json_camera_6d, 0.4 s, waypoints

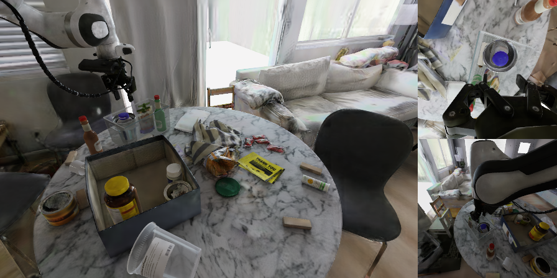R -348 -166 842, 5 80 60, -94 -17 30, 64. Camera 551, 0 -82 -57
{"arm": {"position": [-0.348, -0.166, 0.842], "rotation": [-0.337, 0.582, -0.740, -0.940, -0.167, 0.296], "gripper": 0.064}}

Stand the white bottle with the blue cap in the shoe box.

{"arm": {"position": [-0.360, -0.154, 0.823], "rotation": [-0.271, 0.547, -0.792, -0.963, -0.160, 0.219], "gripper": 0.064}}
